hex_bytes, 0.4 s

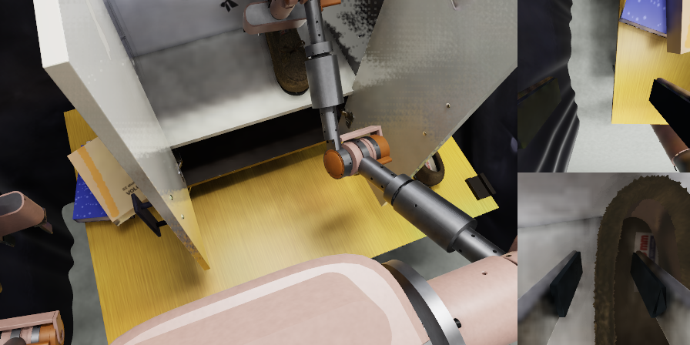R 27 718 713, -10 85 53, 98 0 19, 44. L -535 858 222, 0 100 -3, 94 1 35, 78. Camera 1108, 0 91 40, 100 0 0

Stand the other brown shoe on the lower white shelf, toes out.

8D97EE6227069728A971F800800800800800800007
